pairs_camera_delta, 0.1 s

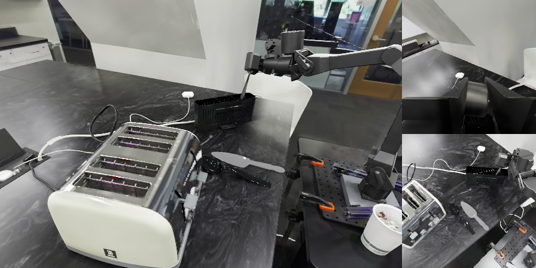R 202 -270 840, -51 -28 81, 85 -3 53, 23. Camera 468, 3 -83 -55

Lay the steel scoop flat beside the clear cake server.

position x=-6 y=+9 z=-26 rotation rx=-7.7 ry=+5.0 rz=-12.9 grip=-5
